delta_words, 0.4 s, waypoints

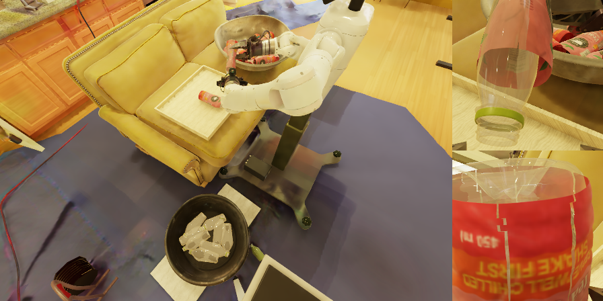R 25 667 1032, -99 12 -3, 10 93 36, 65. L 20 703 866, 1 40 92, 100 2 -2, 55. Camera 1127, -2 85 52, 100 2 0

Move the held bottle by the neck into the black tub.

R right 0 tipaway 0 close 10 L left 18 down 11 away 40 cw 2 tipleft 5 open 1
